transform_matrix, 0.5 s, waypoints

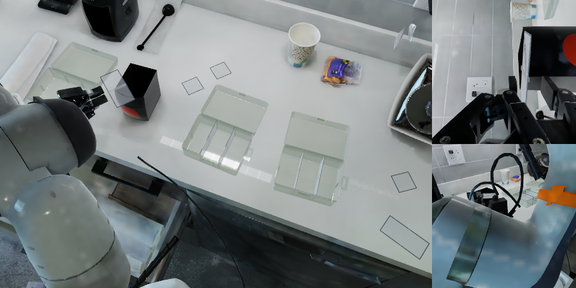R 533 194 125, 58 -81 1, 1 0 -100, 31. Camera -1 -151 962, 45 4 -89, 9 -100 0
matrix: -0.812 0.011 0.583 0.533 -0.583 -0.001 -0.812 0.194 -0.009 -1.000 0.008 0.125; gripper: 0.031

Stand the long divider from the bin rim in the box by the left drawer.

matrix: -0.814 0.003 0.581 0.546 -0.581 -0.002 -0.814 0.175 -0.001 -1.000 0.003 0.123; gripper: 0.030
